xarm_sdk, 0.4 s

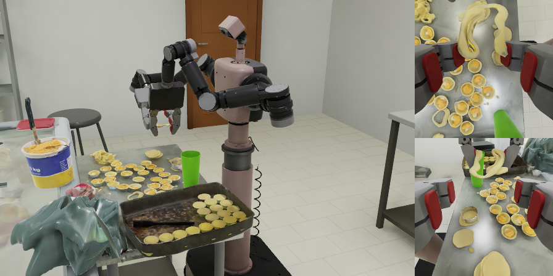R 371 -61 203, -2 91 -41, 100 1 -3, 105. L 383 40 199, -2 -41 -91, -100 8 -2, 56. Base. Camera 813 1850 845, -31 -89 -34, -94 33 0
right.set_servo_cartesian([370.9, -60.8, 202.8, -175.9, -66.0, 86.7])
right.set_gripper_position(841)
left.set_servo_cartesian([382.8, 40.3, 198.7, -178.9, -24.5, -94.9])
left.set_gripper_position(448)
base.move(0.0, 0.0, 0.0)

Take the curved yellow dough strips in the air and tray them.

right.set_servo_cartesian([371.1, -60.8, 203.1, -176.0, -66.0, 86.8])
right.set_gripper_position(846)
left.set_servo_cartesian([437.9, 149.7, 163.0, -179.7, -22.1, -86.9])
left.set_gripper_position(442)
